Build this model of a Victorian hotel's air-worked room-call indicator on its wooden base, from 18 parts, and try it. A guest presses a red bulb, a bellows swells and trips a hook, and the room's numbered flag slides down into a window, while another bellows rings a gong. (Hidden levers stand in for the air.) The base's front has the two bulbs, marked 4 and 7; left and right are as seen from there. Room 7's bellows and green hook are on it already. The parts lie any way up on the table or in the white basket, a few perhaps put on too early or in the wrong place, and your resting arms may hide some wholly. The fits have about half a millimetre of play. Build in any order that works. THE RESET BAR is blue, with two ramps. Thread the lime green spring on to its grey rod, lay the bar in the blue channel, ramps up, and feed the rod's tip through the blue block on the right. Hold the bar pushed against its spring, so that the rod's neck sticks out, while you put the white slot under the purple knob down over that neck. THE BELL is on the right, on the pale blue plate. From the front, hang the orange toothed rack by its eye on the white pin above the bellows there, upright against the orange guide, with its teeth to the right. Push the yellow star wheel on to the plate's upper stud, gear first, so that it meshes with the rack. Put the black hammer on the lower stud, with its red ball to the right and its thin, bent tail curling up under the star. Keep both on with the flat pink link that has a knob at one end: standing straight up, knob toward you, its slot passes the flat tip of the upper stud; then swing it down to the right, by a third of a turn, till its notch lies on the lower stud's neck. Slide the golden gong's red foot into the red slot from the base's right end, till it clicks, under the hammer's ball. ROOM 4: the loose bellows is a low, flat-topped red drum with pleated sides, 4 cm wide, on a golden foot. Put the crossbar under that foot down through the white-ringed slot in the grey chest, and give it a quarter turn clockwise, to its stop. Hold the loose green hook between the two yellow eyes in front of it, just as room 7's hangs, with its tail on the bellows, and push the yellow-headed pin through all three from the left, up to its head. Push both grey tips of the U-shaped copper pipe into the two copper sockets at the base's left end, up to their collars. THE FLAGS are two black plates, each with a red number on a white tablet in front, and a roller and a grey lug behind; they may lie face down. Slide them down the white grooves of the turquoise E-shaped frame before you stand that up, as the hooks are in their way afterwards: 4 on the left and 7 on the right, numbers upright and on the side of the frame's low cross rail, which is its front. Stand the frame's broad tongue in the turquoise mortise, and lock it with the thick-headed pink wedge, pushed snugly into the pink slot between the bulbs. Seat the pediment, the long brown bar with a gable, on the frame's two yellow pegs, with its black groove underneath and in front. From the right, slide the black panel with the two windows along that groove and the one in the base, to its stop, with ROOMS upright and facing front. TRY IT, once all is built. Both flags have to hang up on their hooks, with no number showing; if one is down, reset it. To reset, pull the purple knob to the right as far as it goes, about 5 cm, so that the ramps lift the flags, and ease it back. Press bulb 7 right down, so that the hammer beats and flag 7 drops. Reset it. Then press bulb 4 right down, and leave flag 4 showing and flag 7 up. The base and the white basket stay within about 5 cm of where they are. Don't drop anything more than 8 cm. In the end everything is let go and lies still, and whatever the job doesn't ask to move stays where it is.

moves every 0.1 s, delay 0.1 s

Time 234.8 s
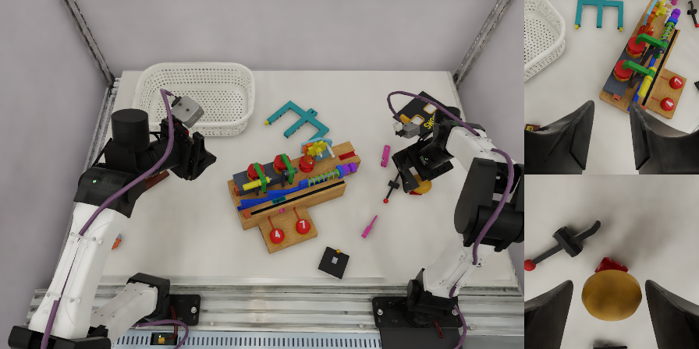C559 R602732383489597524589499546058 L470667367564542564573493432037

R501500499500500499486
R501500499500500500486
R501500499500500500486
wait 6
R499490496497500500490
R497480492495499501490
R490465501496496501490
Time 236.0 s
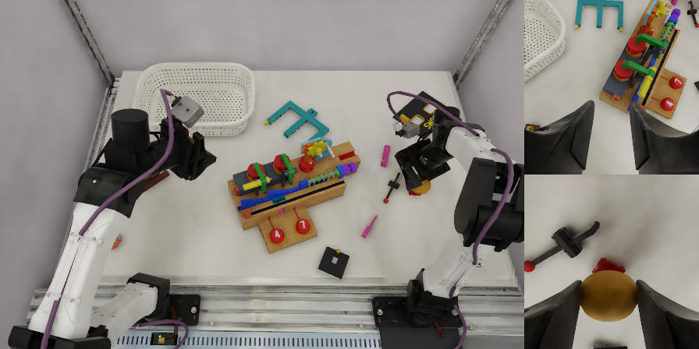C559 R602732382489597523589499546058 L470667367564542564573493432037

R483450513499493500490
R466449535502486500490
R452459545502479500490
R446477550498475501490
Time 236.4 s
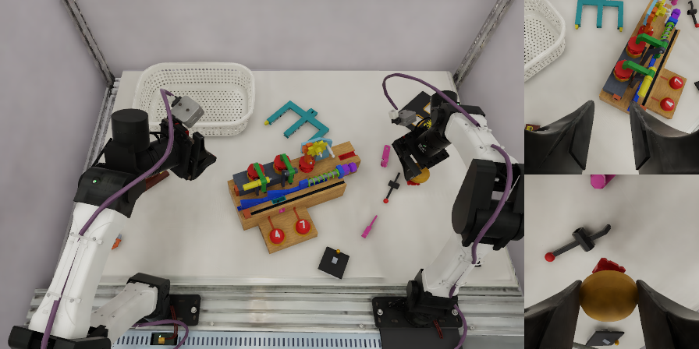C559 R594719390487596523583498555058 L470667367564542564573493432037

R448488553497473501490
R452493547499479501490
R451494539503484502490
R454492514502489502490
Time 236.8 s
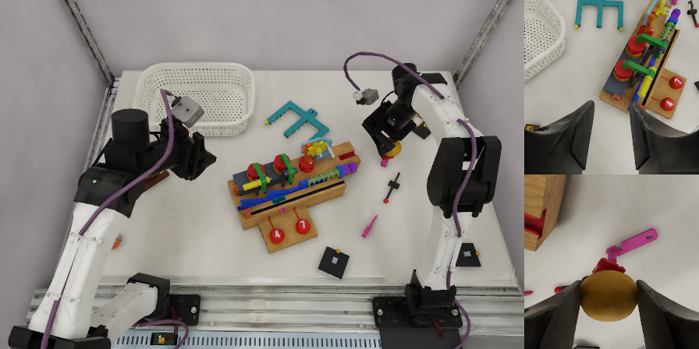C559 R579721407483597517569499572058 L470667367564542564573493432037

R458489499501492502490
R473487496501495502490
R486486498
R495486500
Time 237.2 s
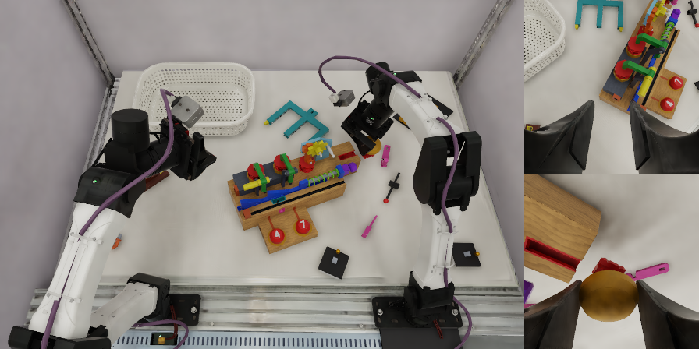C559 R568721406481597515562499578058 L470667367564542564573493432037

R498487500
R498487500
R498486500
R498487501
R498487502502501502490
